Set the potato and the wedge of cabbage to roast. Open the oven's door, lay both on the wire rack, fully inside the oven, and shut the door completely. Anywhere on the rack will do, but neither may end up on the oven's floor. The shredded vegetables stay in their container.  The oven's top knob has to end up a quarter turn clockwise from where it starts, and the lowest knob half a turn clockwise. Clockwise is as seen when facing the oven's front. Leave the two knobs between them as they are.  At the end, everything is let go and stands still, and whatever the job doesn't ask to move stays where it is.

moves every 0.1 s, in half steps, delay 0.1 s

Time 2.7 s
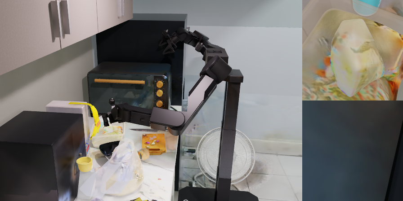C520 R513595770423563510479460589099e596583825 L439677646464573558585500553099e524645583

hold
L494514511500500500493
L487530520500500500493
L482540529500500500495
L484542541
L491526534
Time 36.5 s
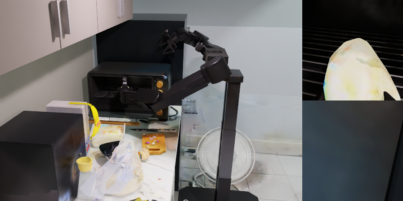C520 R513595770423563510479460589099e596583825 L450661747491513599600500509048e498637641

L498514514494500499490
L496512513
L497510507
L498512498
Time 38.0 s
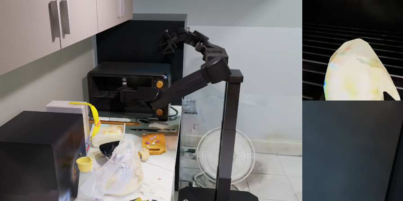C520 R513595770423563510479460589099e596583825 L450663750491516598600500509049e498635644

L504488471504500501532
L507482444508500501512
L506488446506500501500
L509500440
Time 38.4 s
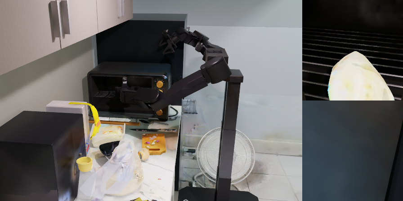C520 R513595770423563510479460589099e596583825 L449660745491514599600502509082e498636639

L517494441504502497500
L525482439508504499500
L512492423
L514496419
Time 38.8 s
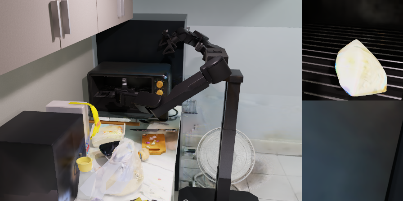C520 R513595770423563510479460589099e596583825 L450658733491513599600501509082e500639627

L520494422
L519496451500502500500
L523496452498500500500
L527496441498498498500
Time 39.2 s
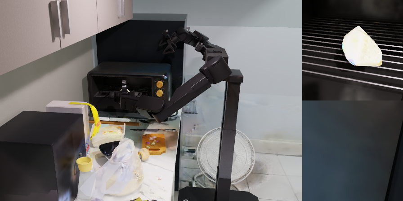C520 R513595770423563510479460589099e596583825 L451658720490514599599501510082e503640614

L533496428498500498500
L519502440
L522498448496498499500
L531494442494496499500
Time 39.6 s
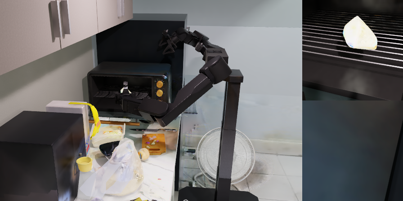C520 R513595770423563510479460589099e596583825 L453657708488517598599501513082e507640602

L542496435494498499500
L528502443
L524500448496498499500
L532496444496498499500
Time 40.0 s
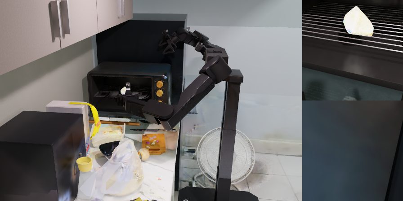C520 R513595770423563510479460589099e596583825 L457657696485521597599501516082e513639591

L540496435494500499500
L525502441493496497500
L524500448496496499500e536498456
L534496444496498499500e541496453
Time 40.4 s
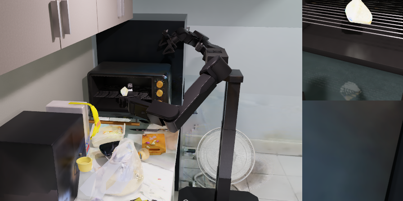C520 R513595770423563510479460589099e596583825 L460656685482525595598501519082e518636582

L540500435493498497500
L526500443494498499500
L524500448494498499500
L532502444493498497500
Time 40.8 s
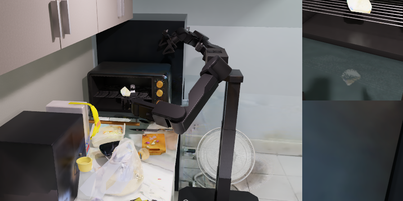C520 R513595770423563510479460589099e596583825 L464656674479529593598501521082e525634573

L540506435493498497500
L526508443493498497500
L523508450493498497500
L528510447493498497500
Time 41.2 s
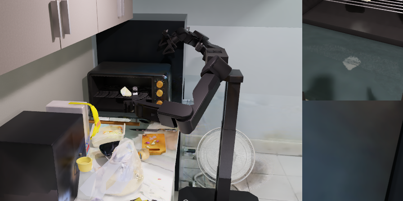C520 R513595770423563510479460589099e596583825 L468657662477533592597501524082e532629565

L536518432493498497500
L523514442493496497500
L521516450493498497500
L526520447493500497500
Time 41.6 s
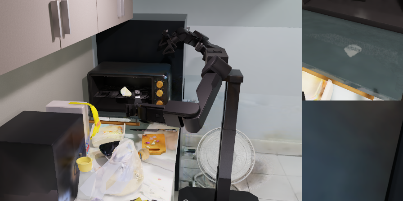C520 R513595770423563510479460589099e596583825 L471658651476536590597501526082e538624559

L530532433489498496500
L519526440489494496500
L514526447491496497500
L517532443493498497500
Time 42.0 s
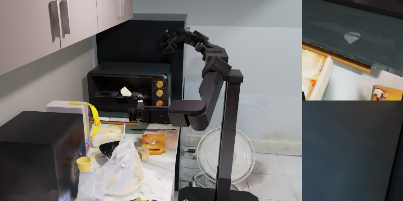C520 R513595770423563510479460589099e596583825 L475662641475540588596501527082e544619555

L519544428489494494500
L510536432489492494500
L510532438491494495500
L512538437491494497500
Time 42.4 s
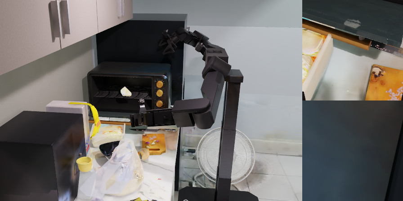C520 R513595770423563510479460589099e596583825 L478667632475544586596500528082e548616553

L518548422487494494500
L512534435489494494500
L507530438491494495500
L514536437491496495500
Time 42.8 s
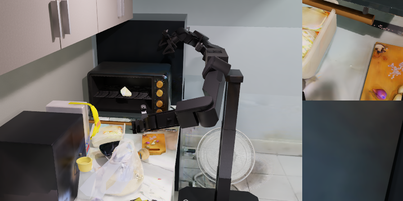C520 R513595770423563510479460589099e596583825 L480672622474548584596500529082e550613551

L518548418489492494500
L512534435489492496500
L514536437489494496500
L518536436491496495500
